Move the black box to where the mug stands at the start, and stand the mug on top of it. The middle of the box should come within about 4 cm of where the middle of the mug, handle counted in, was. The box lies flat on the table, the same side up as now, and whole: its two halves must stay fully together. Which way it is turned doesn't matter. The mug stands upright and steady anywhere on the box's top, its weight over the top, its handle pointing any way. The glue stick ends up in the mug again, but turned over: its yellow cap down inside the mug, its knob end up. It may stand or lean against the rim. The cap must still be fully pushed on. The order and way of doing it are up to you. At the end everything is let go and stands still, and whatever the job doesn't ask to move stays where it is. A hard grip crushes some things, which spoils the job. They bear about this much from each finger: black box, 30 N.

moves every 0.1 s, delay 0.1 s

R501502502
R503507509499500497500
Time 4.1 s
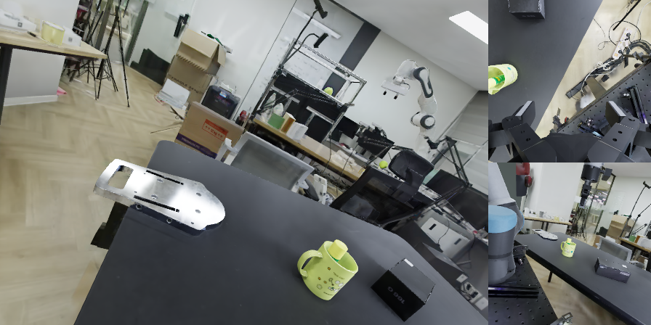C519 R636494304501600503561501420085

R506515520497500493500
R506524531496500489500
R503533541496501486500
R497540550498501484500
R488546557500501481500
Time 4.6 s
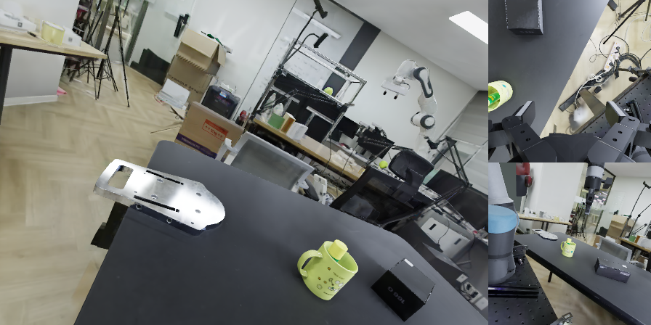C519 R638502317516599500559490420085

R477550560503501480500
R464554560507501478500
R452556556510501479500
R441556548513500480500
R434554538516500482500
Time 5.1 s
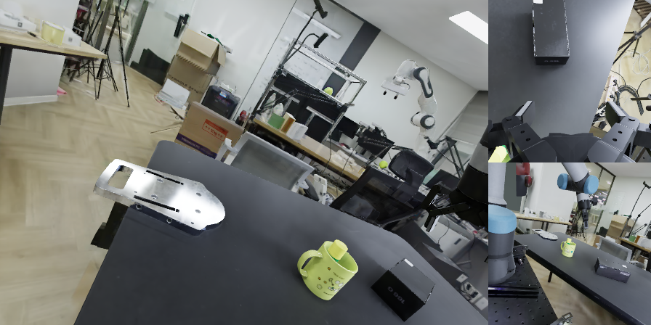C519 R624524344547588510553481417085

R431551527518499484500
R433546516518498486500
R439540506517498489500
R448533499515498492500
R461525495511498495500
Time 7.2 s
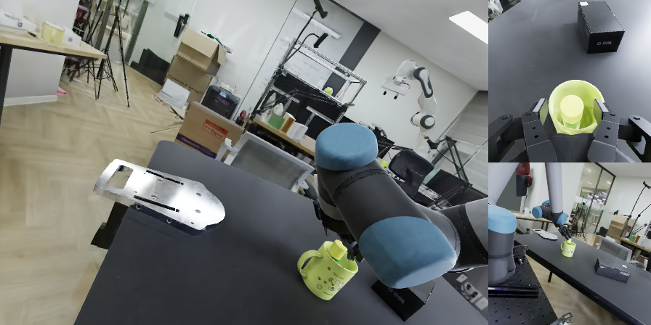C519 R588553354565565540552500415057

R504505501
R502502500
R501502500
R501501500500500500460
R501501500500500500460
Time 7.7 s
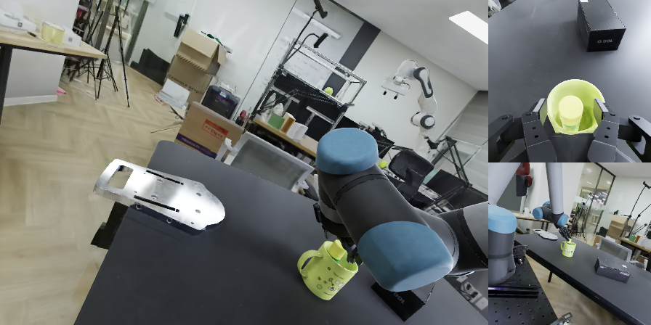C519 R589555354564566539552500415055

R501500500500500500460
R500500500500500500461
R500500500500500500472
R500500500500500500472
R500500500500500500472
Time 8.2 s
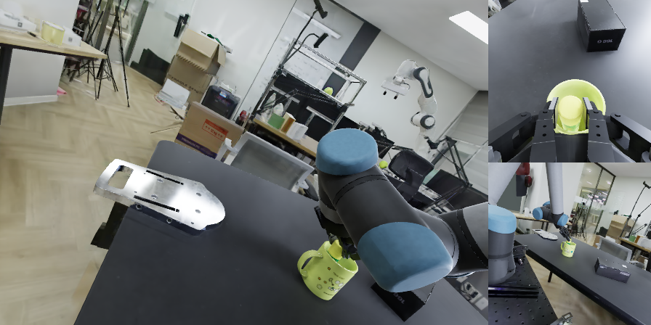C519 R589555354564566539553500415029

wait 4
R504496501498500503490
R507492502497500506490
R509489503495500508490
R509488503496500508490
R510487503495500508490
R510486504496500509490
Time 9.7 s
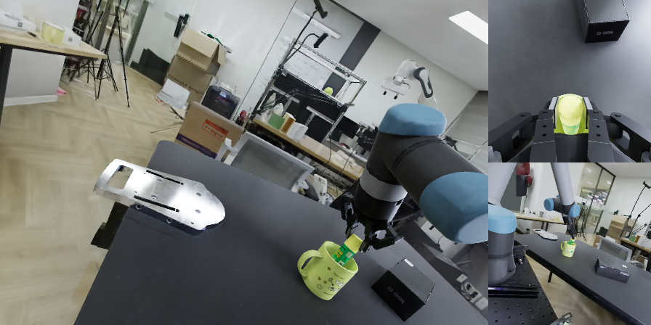C519 R597548356546585527553499415029

R511487508494500512490
R511487508494500512490
R511487507493500513490
R509487507492500515490
R509486507491500517490
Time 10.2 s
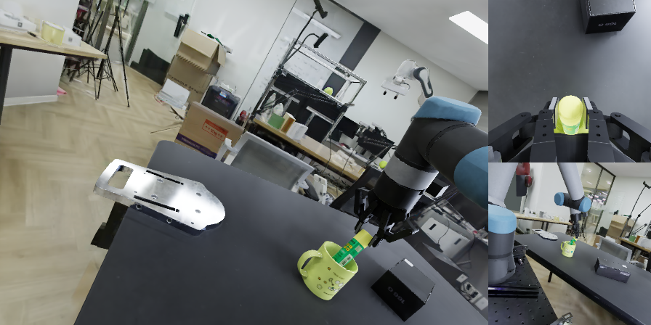C519 R602544359528595516553499415029

R507486506490500518490
R506486505490500519490
R504487505490500519490
R504489504490500519490
R503491504490500518490
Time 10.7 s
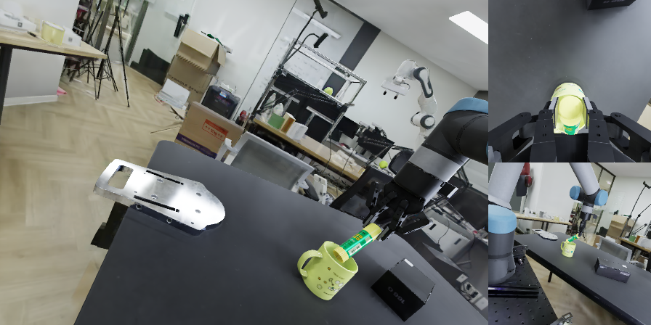C519 R604540360500600499553499415029

R502492503490500519490
R502492503490500519490
R502492503490500519490
R502495503493500511490
R501497502497500505490
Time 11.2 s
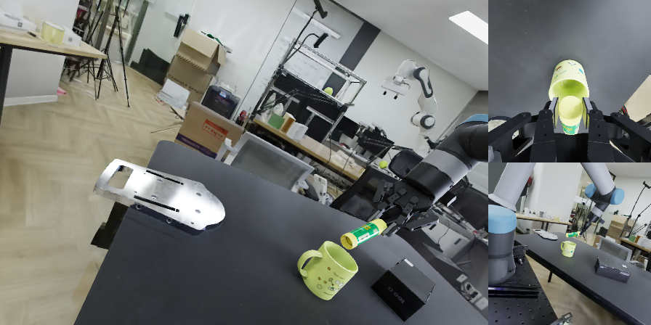C519 R605537361471594482553500415029

hold
R501498501
R500499501
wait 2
R497503506500500501490
R488515518498499505490
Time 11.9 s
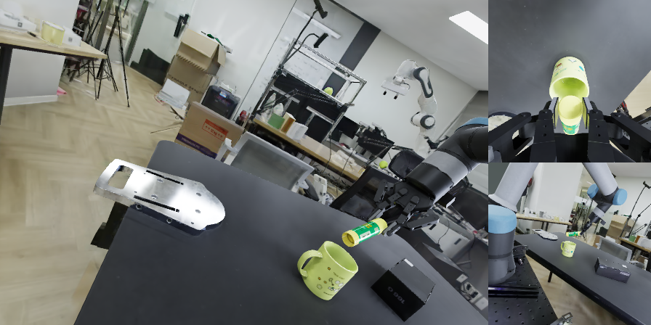C519 R605537361469593481553500415029

R474533535495499510490
R461551547492499514490
R452564551491500516490
R449571547490500517490
R450571539490500515490
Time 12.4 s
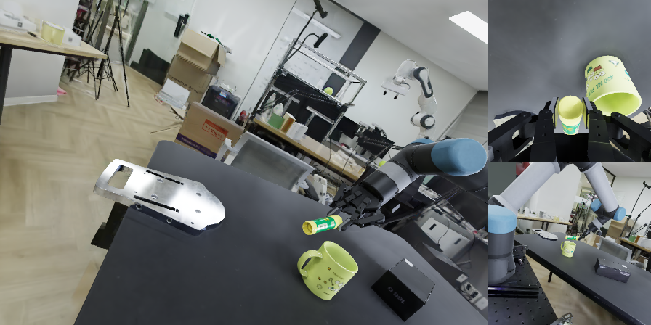C519 R591556378454584472553501415029

R457562528492500512490
R471543516495501508490
R486521506498501504490
R496506502
hold
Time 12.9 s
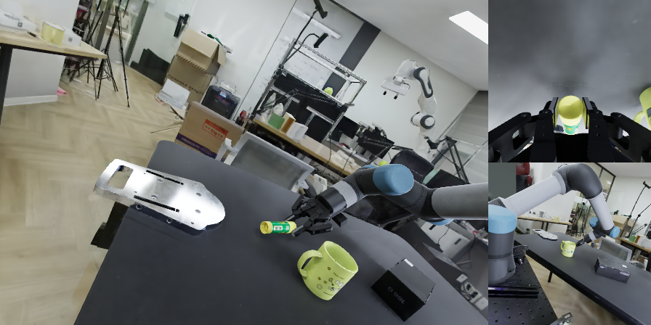C519 R577576388442573465552500415029

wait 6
R499504500
R500507500
R500509500
R500506499
R500505499
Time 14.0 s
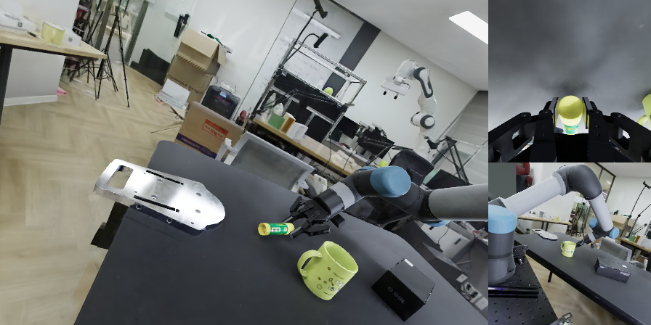C519 R576578388442573465552500415029

R500504499
R500503499
hold
R500500499499500500525
R500500499499500500525
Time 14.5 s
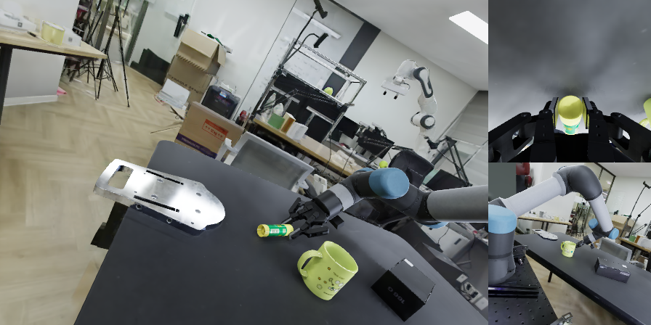C519 R576579388442573465552500415029

R500500499500500500525
R500500500500500500516
R498495498504500493505
R495490498508500486500
R493487496512500480500
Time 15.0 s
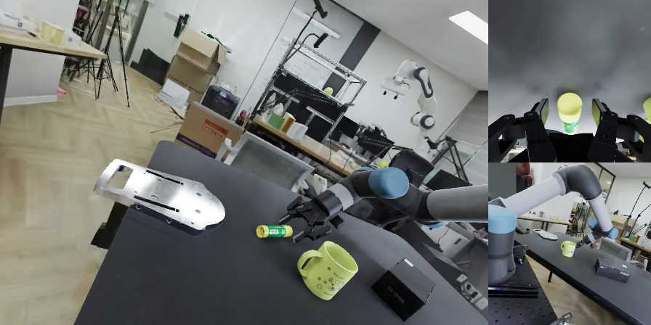C519 R576579387445577466552500415054

R493487497512500480500
R496490497508500488500
R498494499503500495500
R500497500
R500498500
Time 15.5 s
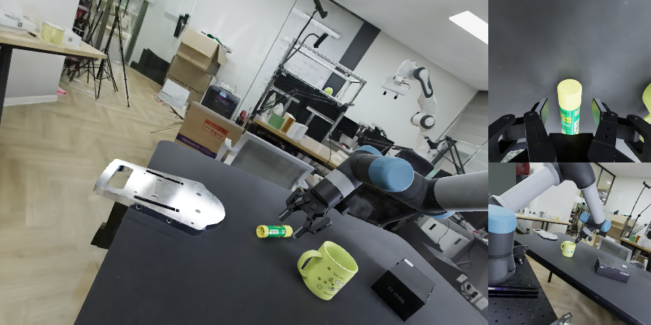C519 R574576386462589476552500415054

hold
hold
R496501497504499493500
R492503495508499486500
R489504493511499481500
R489503494512500481500
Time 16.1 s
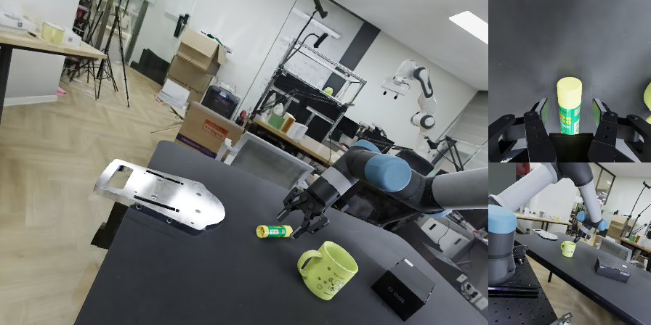C519 R572576385472594482553499415054

R489503494512500481500
R489503493511500481500
R489503493511500481500
R489503493511500481500
R489503494512500481500
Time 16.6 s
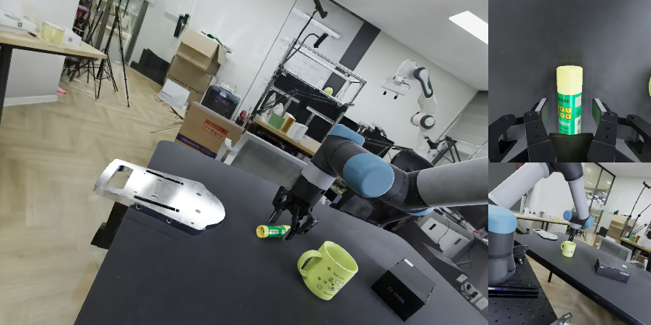C519 R567578382501600500553499415054

R489503494511500482500
R489503493511500482500
R489504492511499481500
R489505492511499481500
R490505492511500481500
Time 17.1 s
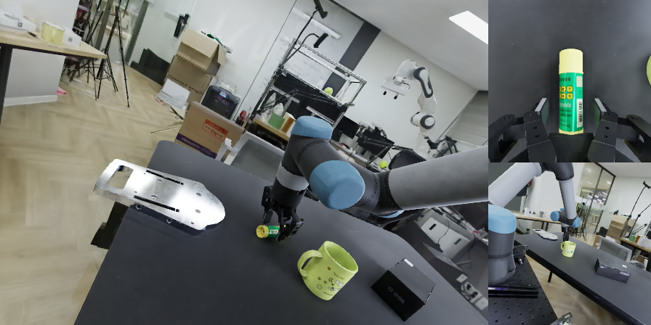C519 R562579379530594519554500416054

R494504495506500488500
R494503495506500488500
R494503495507500488500
R493502495507500488500
R494502496506500489500
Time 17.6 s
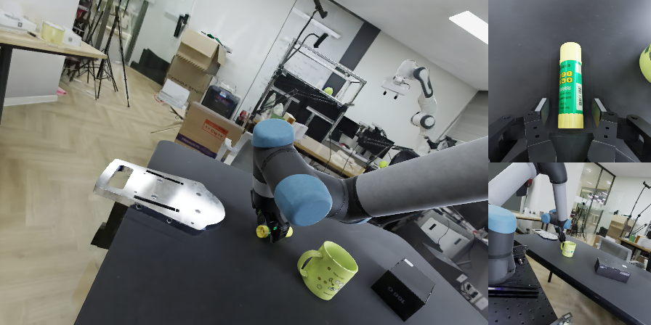C519 R559579377549581531554500416054

R494502496506500489500
R494502496507500488500
R495501497504500493500
R496502498
R497502499
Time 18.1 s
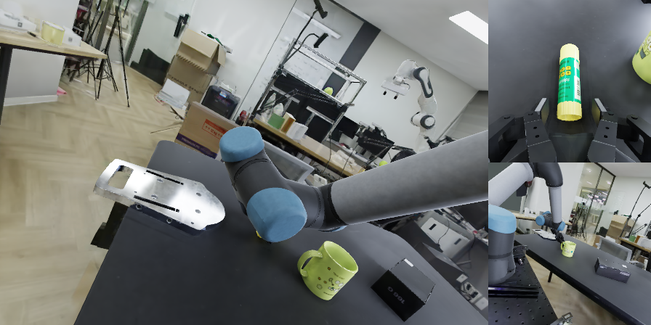C519 R557579375560571538554500416054

R498501500
R499501501500500500460
R499501501500500500460
R499501501500500500460
R499501500500500500464
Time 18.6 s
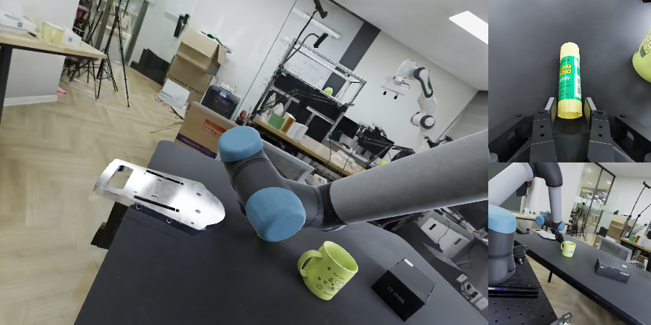C519 R556579375560571538554500416032

R500501500500500500472
R500501500500500500472
R500501500500500500472
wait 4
R500495500
R500489500
R500484500
R500482500
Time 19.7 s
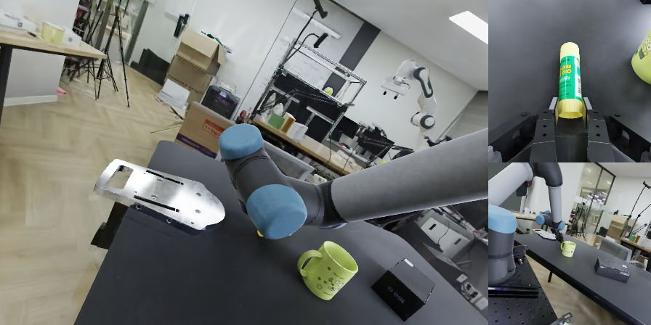C519 R556578375560571538554499416028

R500487500
R500492500
R500496500
R500496500
R500497500
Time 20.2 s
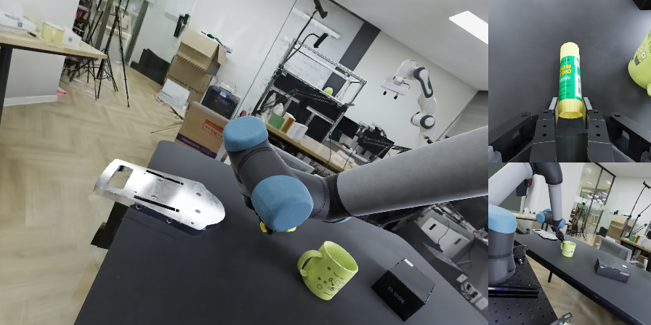C519 R556574375560571538554500416028

hold
hold
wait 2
R503495498499500501490
R510480493497500504490
R521461484494501508490
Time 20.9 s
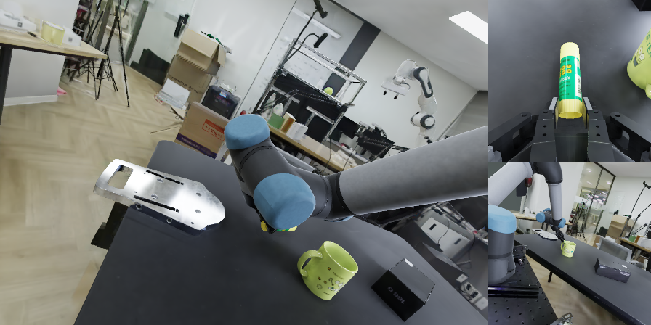C519 R557573375559571537554500416028

R530444473492501511490
R535437461490501514490
R535436451491501515490
R533442446491501516490
R527452446493501514490
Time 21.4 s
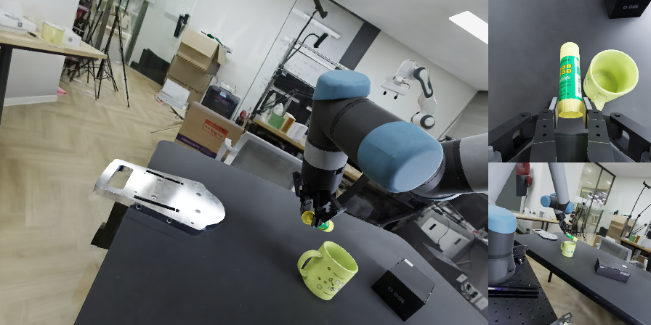C519 R570548359545586526553498415028

R520465454495500512490
R512479469497500508490
R506491486499500504490
R502498497
hold
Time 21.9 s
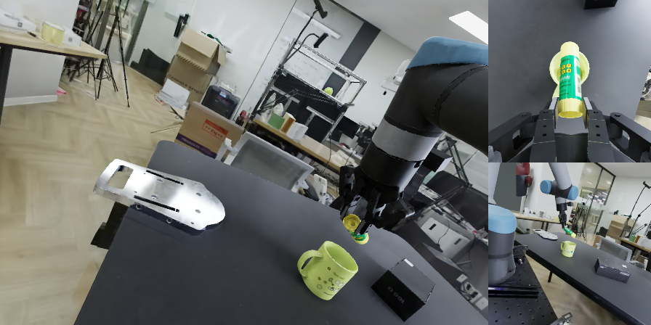C519 R577535344532593520553500415028

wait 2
R503503502496500506490
R505505503492500513490
R506506504489500518490
R505505505489500519490
R506505506489500519490
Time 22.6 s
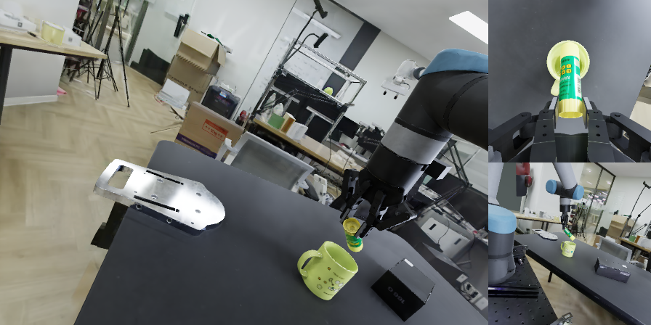C519 R579537344517598510552500415028

R507505506489500519490
R509505506490500518490
R510505506490500518490
R511505507490500518490
R511505507490500517490
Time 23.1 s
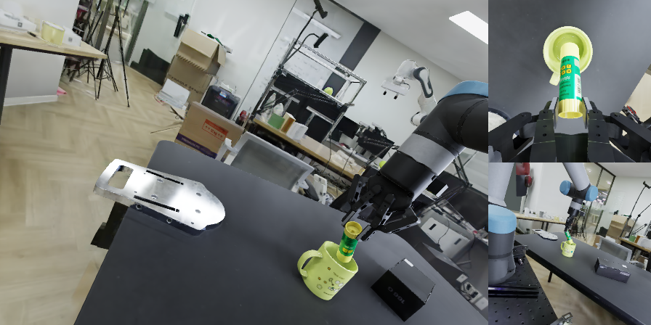C519 R582540346488599493553500415028

R512505508491500516490
R512506507492500515490
R512508507492500514490
R511509506492500512490
R510510506493500511490
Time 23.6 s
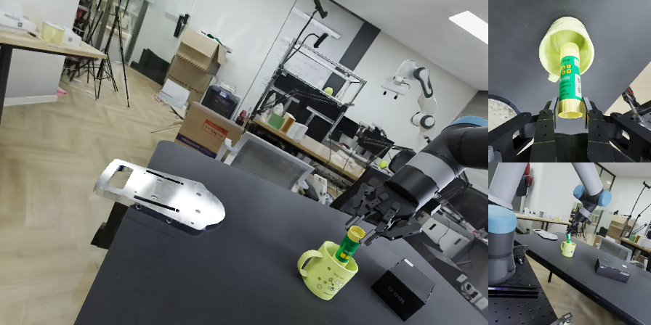C519 R587542349465591478553500415028

R510511505494500511490
R509512505494500511490
R509512505494500510490
R508512505495500509490
R508513505495500509490
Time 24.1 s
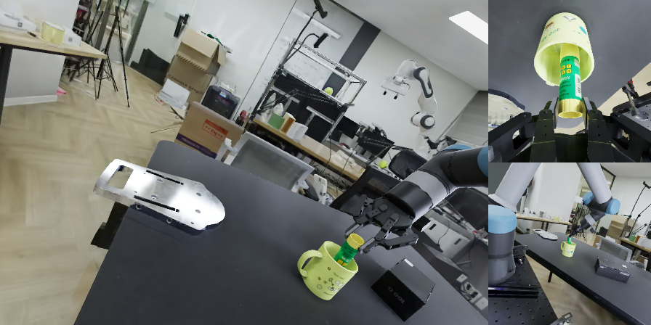C519 R591547350451582469553500415028

R508513506495500509490
R507513506495500508490
R505509504497501505490
R504509503498501504490
R504508503498500505490
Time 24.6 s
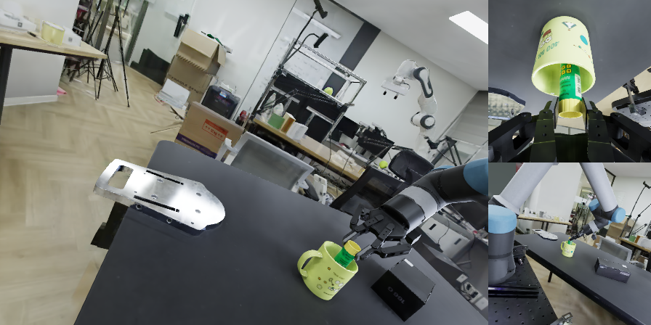C519 R593552352442573464553500415028

R504509504497500505490
R503507503498500503490
R501506502
R501503501
R501502501
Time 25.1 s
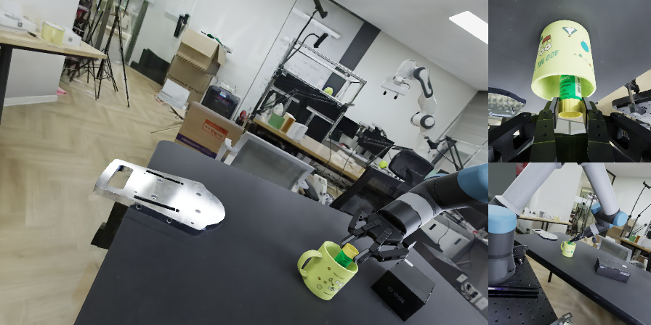C519 R594554352439570462553500415028

R500502501500500500524
R500501501500500500524
R500501501500500500524
R500500500500500500516
R502496503504500493500
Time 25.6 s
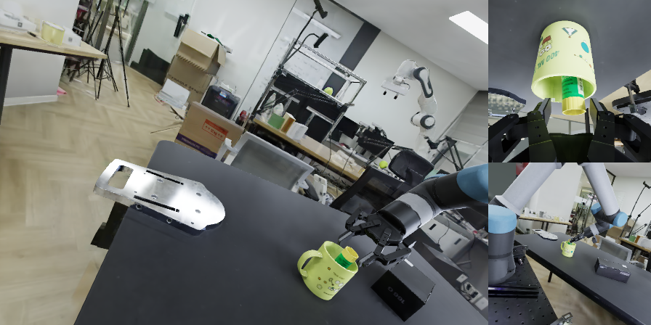C519 R594555353439570462553500415050

R503492504508500486500
R504488505511500481500
R503487504511500481500
R503487505511500481500
R503487504511500481500
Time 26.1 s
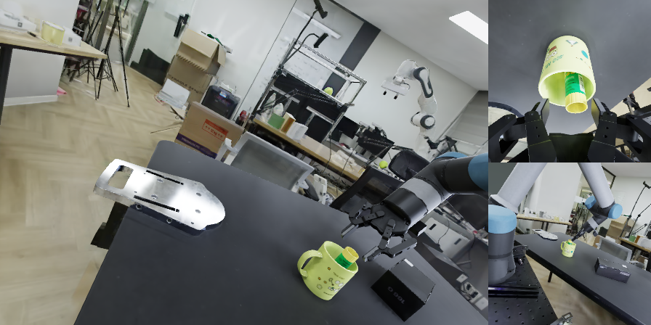C519 R596551355456586473552500415052

R502491502507500488500
R501495500503500495500
hold
hold
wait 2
R495500503503500495471
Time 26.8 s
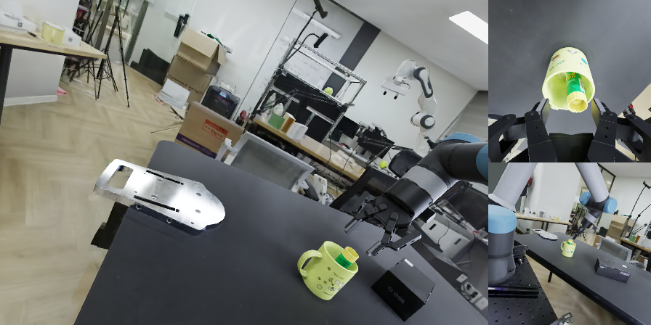C519 R597548356468593480552500415052

R491501506506500491471
R488502509507500488474
R489501509507500488489
R488502509507500488500
R488502508507500488500
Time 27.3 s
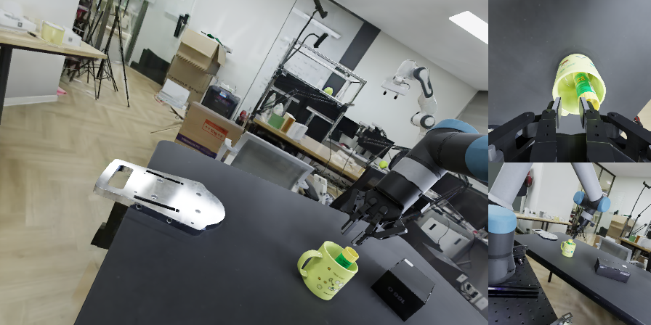C519 R593549359482598489552500415024

R489505507506500489500
R490507507506500489500
R492512505505500492500
R493514504503500494500
R496517501501500497500
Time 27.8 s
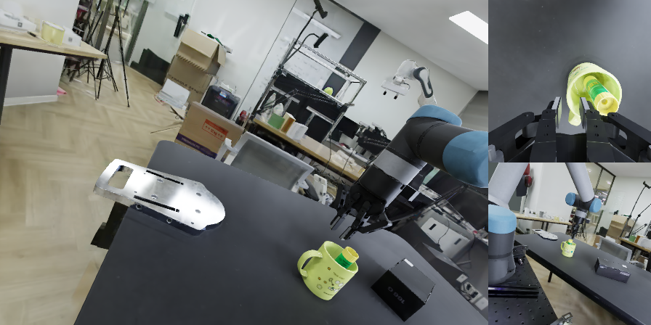C519 R589551363498600499552501415024

R497517500
R499517499
R499517499
R500518499
R500517499
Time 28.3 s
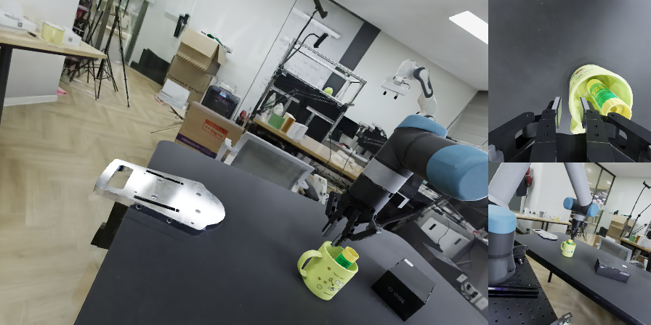C519 R588558363500600500552500415024

R500513499
R500509499
R500506499
R500504498
R500503498500500499476
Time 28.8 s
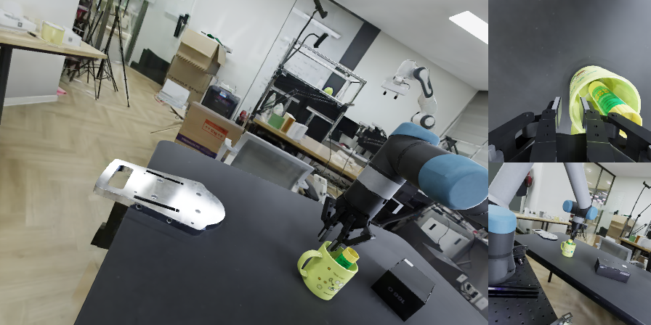C519 R588562363500600500552500415024

R500503498500500499476
R500502499500499500479
R499501499500499500493
R499501499499500500493
R500501499499500500493
